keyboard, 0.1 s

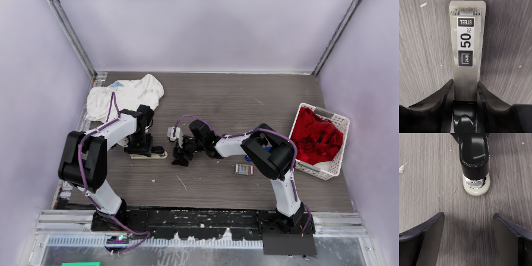R -114 921 431, -88 48 2, 6 6 100, 62. L -222 908 441, -18 98 1, -1 -2 100, 25. Camera 948, -1 86 50, 100 1 0

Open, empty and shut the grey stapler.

R> x1 L> x25
